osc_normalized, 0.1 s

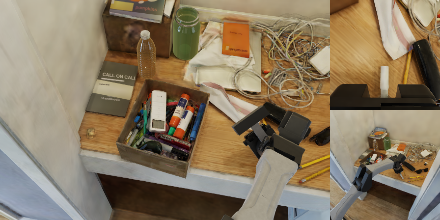R 586 -185 24, 55 13 -82, 67 -66 34, 11. Camera 165 6 816, 52 13 -84, 25 -97 0

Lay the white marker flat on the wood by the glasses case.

[0.000, 0.000, 0.000, 0.000, 0.000, 0.000, 1.00]
